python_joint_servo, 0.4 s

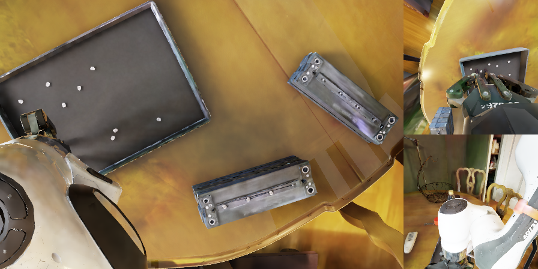R joints 23 36 10 -116 -12 152 112, 493 326 28, 0 2 -100, 95 31 0, 22. Camera 583 223 681, -9 -15 -98, 2 -99 15
arm.servo_j([0.400, 0.625, 0.167, -2.032, -0.210, 2.655, 1.956])
arm.gripper.move(0.022)

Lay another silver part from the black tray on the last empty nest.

arm.servo_j([0.420, 0.650, 0.146, -2.010, -0.227, 2.650, 1.989])
